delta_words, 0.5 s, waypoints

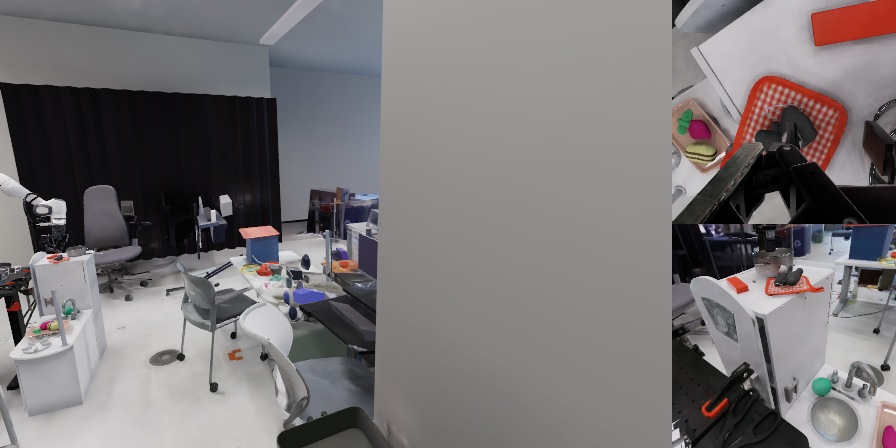R -1993 706 2399, -8 99 -13, 11 14 98, 51. Camera 790, 0 22 98, 100 0 0

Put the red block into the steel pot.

R left 28 up 7 away 4 tipaway 3 ccw 28 tipleft 1 close 1
